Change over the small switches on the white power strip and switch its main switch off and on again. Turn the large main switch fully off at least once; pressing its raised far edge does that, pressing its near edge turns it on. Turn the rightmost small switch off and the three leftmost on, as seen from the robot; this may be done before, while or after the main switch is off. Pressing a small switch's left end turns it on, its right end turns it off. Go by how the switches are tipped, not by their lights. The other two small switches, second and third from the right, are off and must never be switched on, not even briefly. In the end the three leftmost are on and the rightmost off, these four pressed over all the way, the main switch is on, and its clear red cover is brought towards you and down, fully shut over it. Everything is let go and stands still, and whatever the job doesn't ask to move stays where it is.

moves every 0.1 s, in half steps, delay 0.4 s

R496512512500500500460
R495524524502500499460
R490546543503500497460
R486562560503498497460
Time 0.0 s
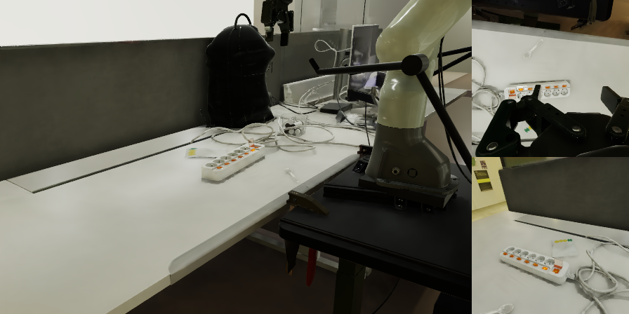C518 R529513551496598481446482418087e623430488

R490558558503498497460
R490562565504496494460
R489564572505496496460
R487568577507496495467
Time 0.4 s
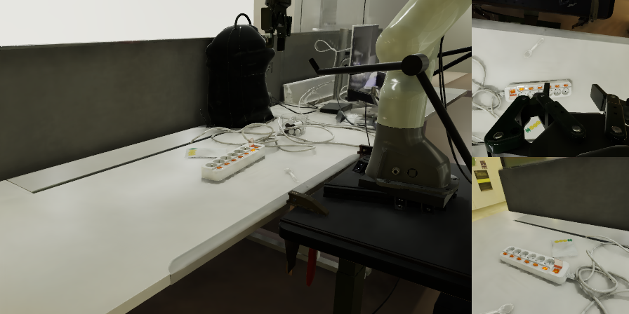C518 R528517553496598481445482418058e621429489

R491550562505496496478
R490552563504496494488
R487556568505494496500
R485564578507494495500
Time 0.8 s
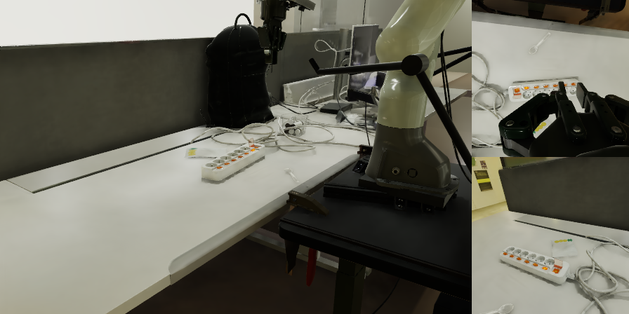C518 R526528561497598483445484418012e613427496

R490550565505496496500
R490554565504496494500
R487558568507496495500
R485568573507494495500
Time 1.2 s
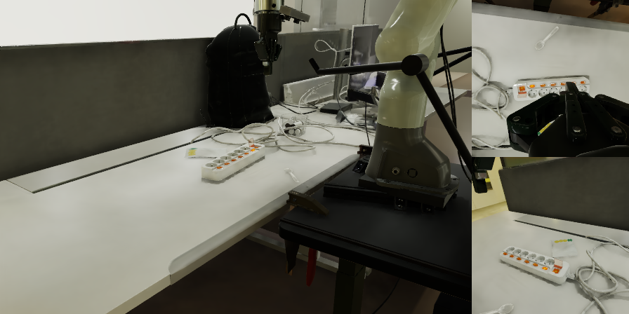C518 R524536568499599484445486418000e606426501

R491552560505494496500
R489558561504494494500
R488562566505494496500
R487570573507496495500
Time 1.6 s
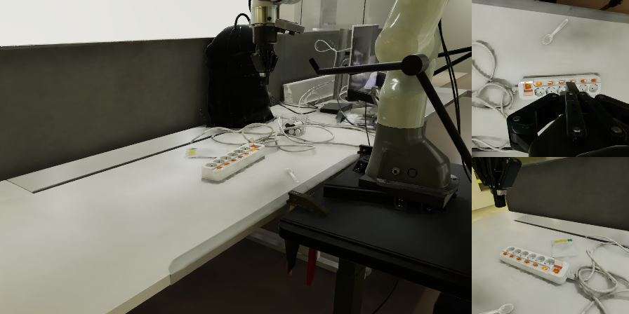C518 R522545575501599486445489418000e598427508

R491556560505496496500
R491560560504496494500
R489566561505494496500
R488576566507494495500
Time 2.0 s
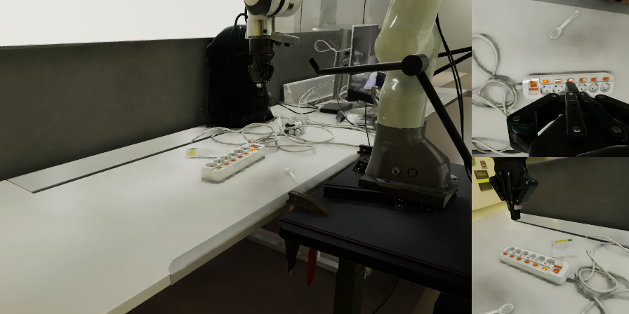C518 R521553580503599487445490417000e591428513

R493558555505494496500
R492564553505494496500
R490570554505494496500
R489578557507496495500
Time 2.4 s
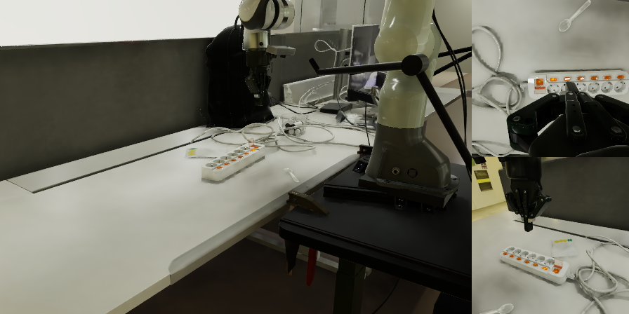C518 R519564587505599488445493417000e582431521

R492562549505496496500
R493560544505496496500
R495554541505496496500
R496550536506494498500
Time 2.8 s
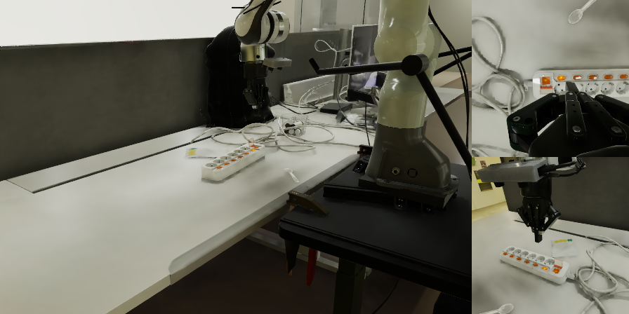C518 R518573591507599490445495416000e576435526

R497544534506494498500
R498534531504496498500
R496528528
R497522525
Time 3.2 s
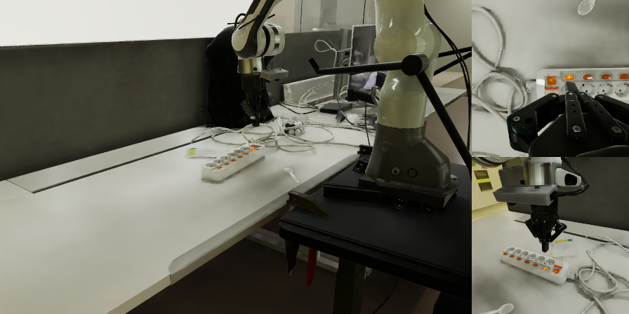C518 R518583594509599491446497416000e569440531

R497520523
R498520520504496498500
R498520520
R498520520
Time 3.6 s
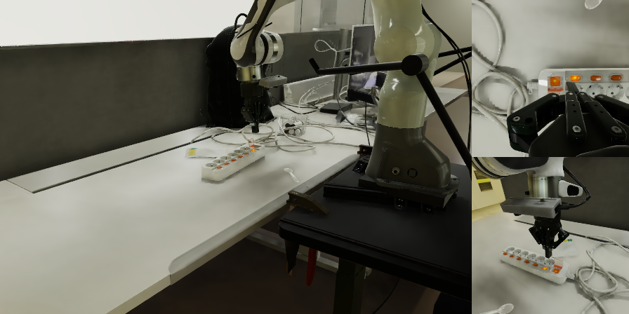C518 R517588596510599492446498416000e566443534

R497514519
R497508519
R496504517
R496500517
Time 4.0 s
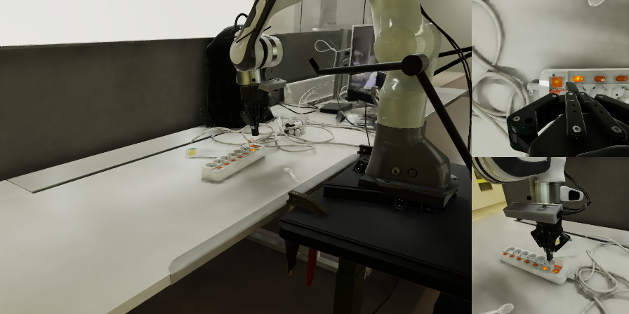C518 R518591596510599492446499416000e564445535

R497500514
R500500511
R502502506
hold
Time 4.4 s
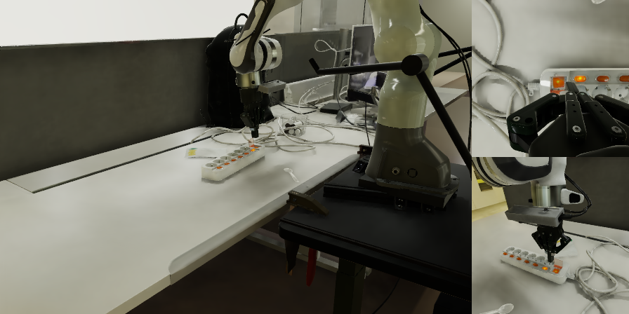C518 R517592597511599492446499416000e563445536

hold
hold
hold
hold
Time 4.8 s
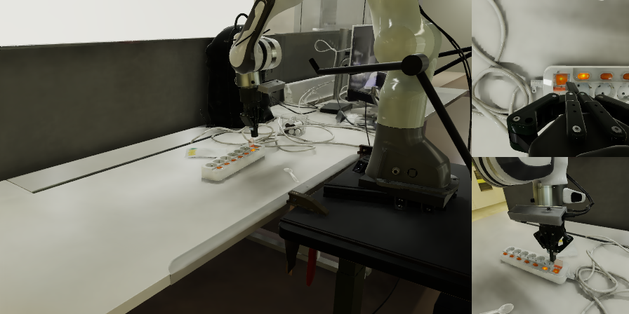C518 R517592599511599493447500415000e563446536

R502508506
R505520513
R505532513
R504542509
R500540504
R496534500
R494522500
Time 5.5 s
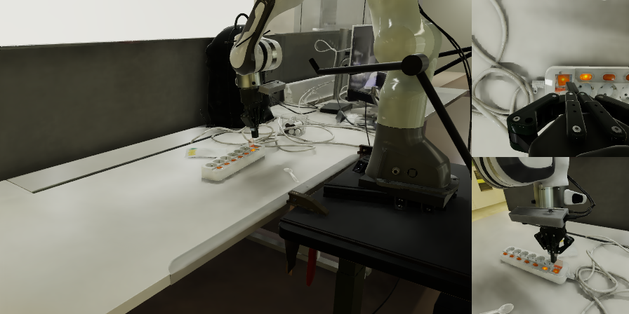C518 R518593600511599494447500415000e563447537

R494512500
R494504500
R494502500
R495502498
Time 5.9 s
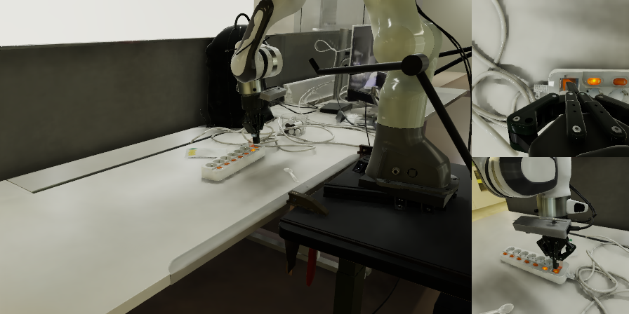C518 R519599600511599494448501415000e561450540

R495502498
R497506497
R497508499
R497512499
R497514499
R497516497
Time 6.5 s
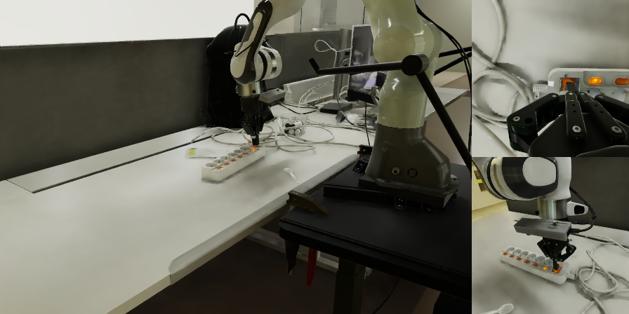C518 R518600601511599494448501415000e560451540

R497516497
R497516497
R497518497
R498520496
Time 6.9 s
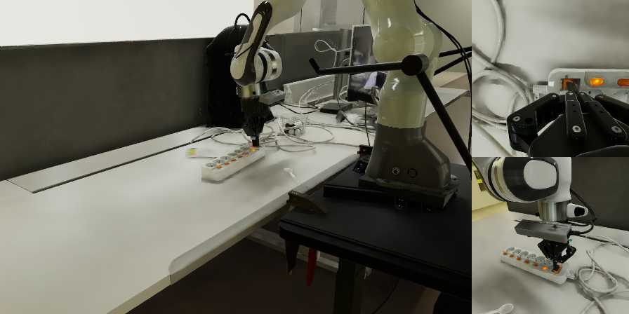C518 R518602601511599494448501415000e560451541

R500526496
R502532495
R504536494
R502502495500500504500
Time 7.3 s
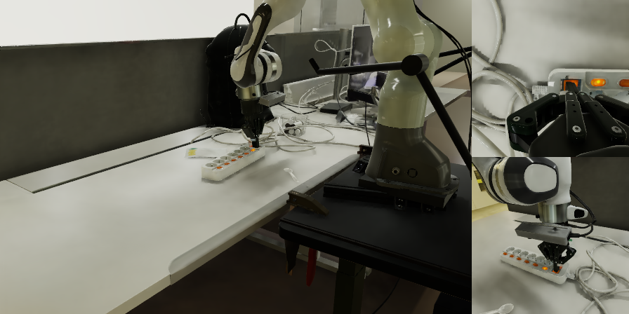C518 R518603601511599494448501415000e559452541

R500466496
R498466496510502518500
R500464494517502530500
R505470487520502537500
R514472481521502539500
R516472480519500535500
R517472480519500531500
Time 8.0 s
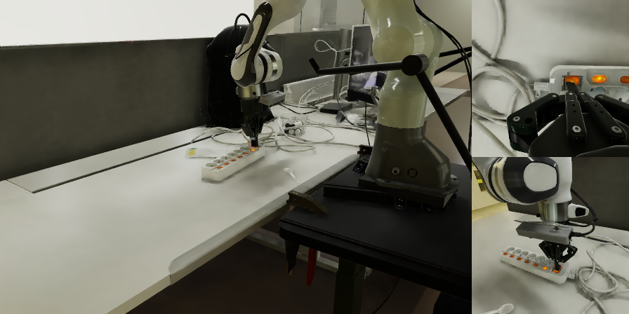C518 R517601602507600497448501414000e561451541

R518474481512500519500
R518478481506500510500
R515480483
R511482485
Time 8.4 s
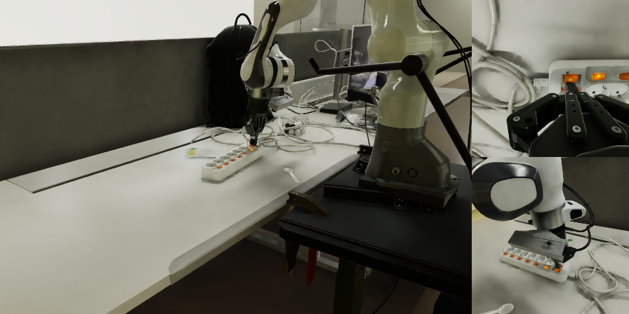C518 R516600603487599508448500415000e566448543

R509482485
R511484485
R510486487
R507490491
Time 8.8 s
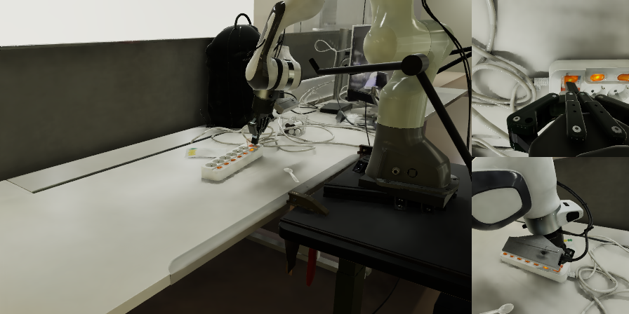C518 R517599602481597511448499415000e571447545

R505494496
hold
hold
R498504501
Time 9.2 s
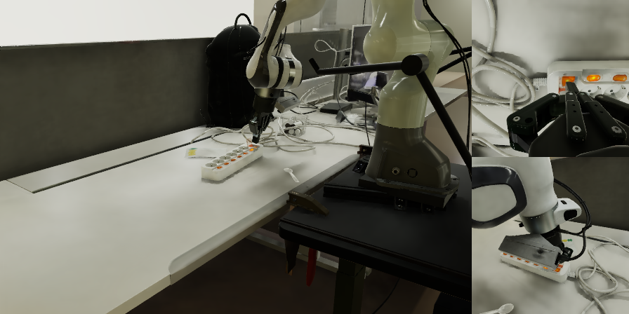C518 R518598601480597511448500415000e572446544

R498504501
R498504501
R498504501
R498504501
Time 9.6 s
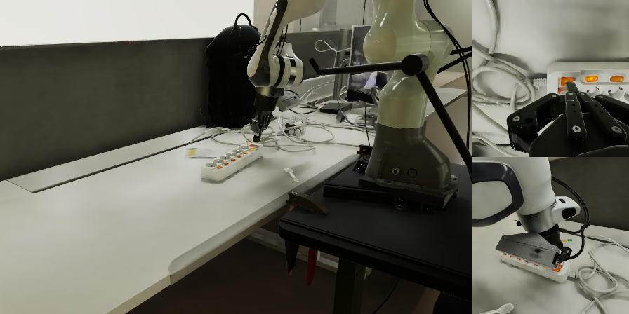C518 R518597600480597512448500415000e572445543

R498504501
R498504501
R498504501
R498504501
R498504501
R498504501
R499504503
R497502503
R497502503
R498500505
R498500505
R500500504
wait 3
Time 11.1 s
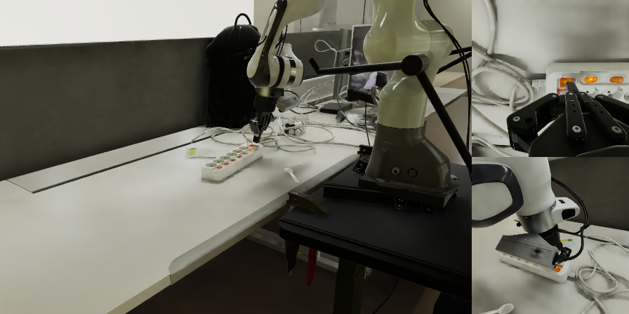C518 R518597600481597511448500415000e572445543

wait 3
R494506502
R492512506500496500500
R492514506
R493516505
R497512503
R497510503
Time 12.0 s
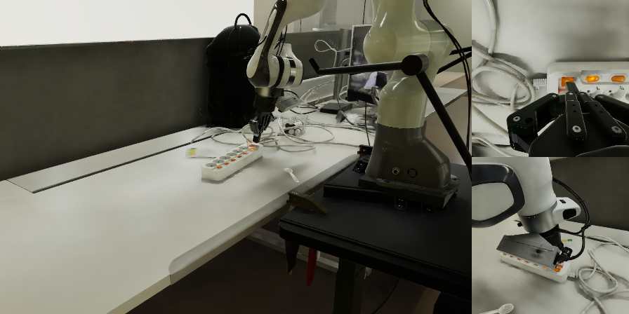C518 R518597601480597512448500415000e572445543

R498506501
R498504501
R498506501
R498508501
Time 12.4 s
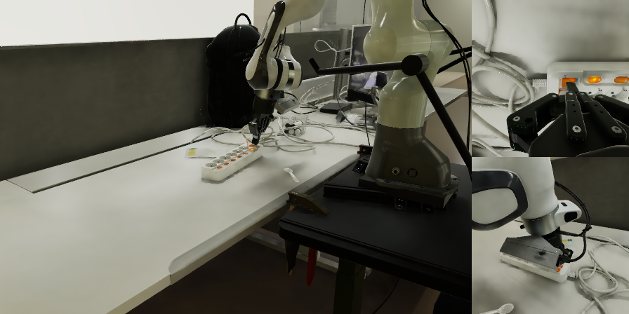C518 R517599601481597511449499414000e571447545

R498512501
R498514501
R498514501
R498514501
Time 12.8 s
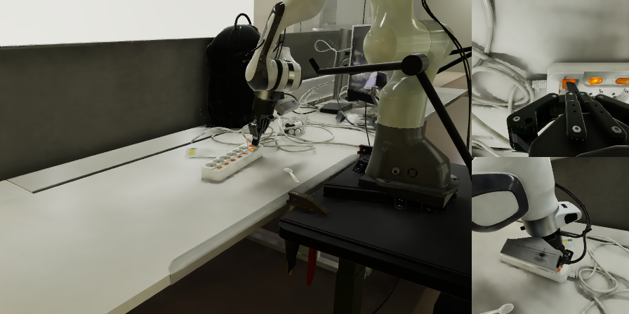C518 R517600601481597511449500414000e570448545

R500516500
R501518497
R504522494
R506526493
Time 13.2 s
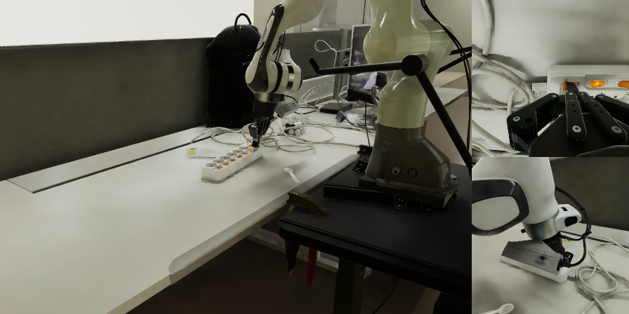C518 R517602601481597511449500414000e570449547

R510534492
R512540488
R507502491
R502464495
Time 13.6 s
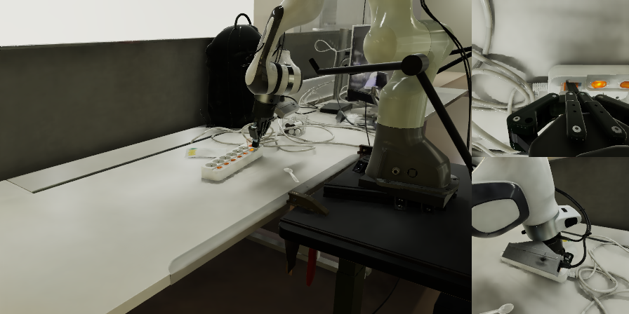C518 R517603602481597512449500414000e570449547

R498438496492500490500
R495414498486500482500
R494420496489500483500
R494438490493502488500
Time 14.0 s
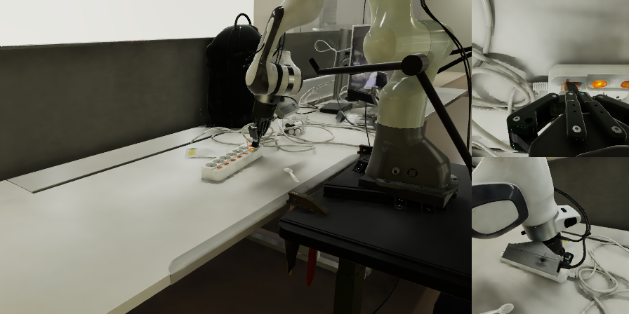C518 R517602602480597513449501414000e570449546

R505466485495504493500
R514488486496504495500
R517494489496504495500
R517494489496502495500
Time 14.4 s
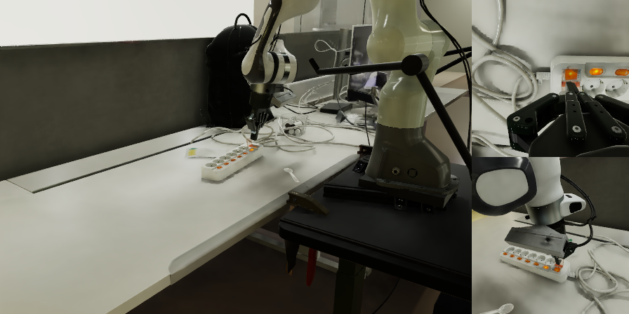C518 R515595603485599509450500413000e568445540

R512494488
R507492491
R504490494
R503492497
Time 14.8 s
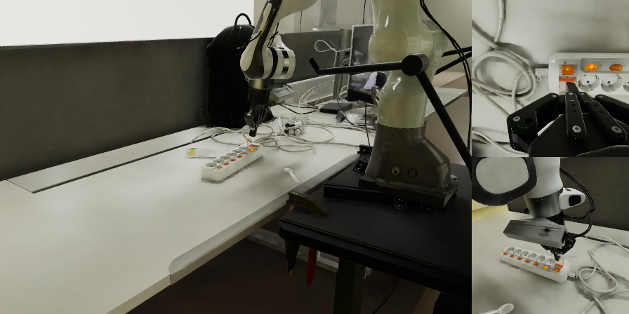C518 R515593603487599508450500414000e569444538

R502494499
hold
hold
hold
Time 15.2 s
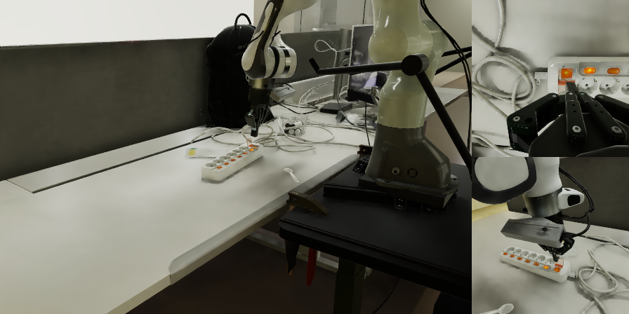C518 R516592602488599507449500414000e569443537

R497504499
R497504499
R497502499
hold
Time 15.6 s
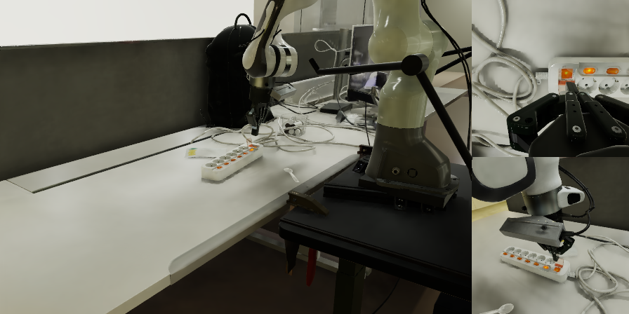C518 R517591601488599507449500414000e570442537

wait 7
R479494513
R463488524
R445494534
R434504539
R440528534
R451548527
R471558519
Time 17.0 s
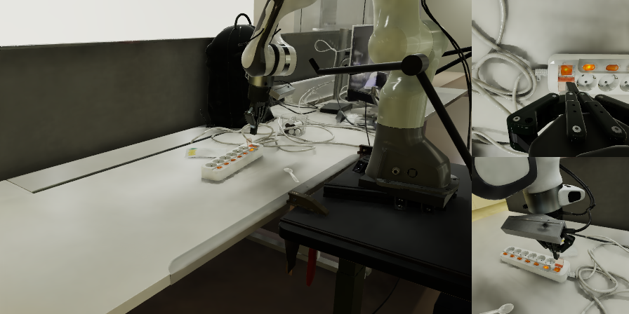C518 R514589603487599507450500414000e569443537

R485560511
R502544504
R512528497
R520514491
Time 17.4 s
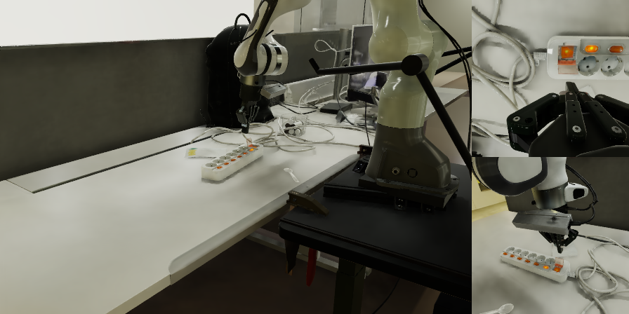C518 R508591606487599507450499413000e567445539

R527504487
R532502482
R535496479
R533496480
